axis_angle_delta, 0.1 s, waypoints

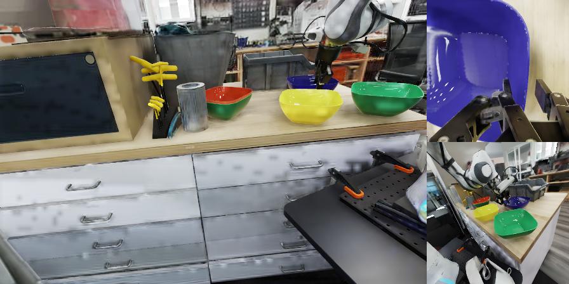R 507 -143 88, 31 -18 -93, -81 47 -36, 34. Camera -102 584 311, 82 -33 -47, -41 -91 -8

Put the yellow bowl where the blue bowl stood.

position: -0.2 0.0 0.4; rotation: -0.72 -0.06 0.70 0.3; gripper: 3.4
